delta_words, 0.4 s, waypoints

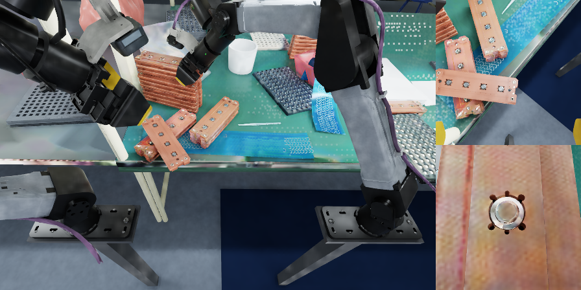R -84 370 585, -60 77 21, 34 0 94, 60. L -135 228 291, 49 75 44, 66 0 -75, 81. Camera 498, 2 77 64, 100 -3 0

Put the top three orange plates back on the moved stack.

R left 2 down 18 away 1 tipnear 1 tipright 1 close 33 L right 0 close 1
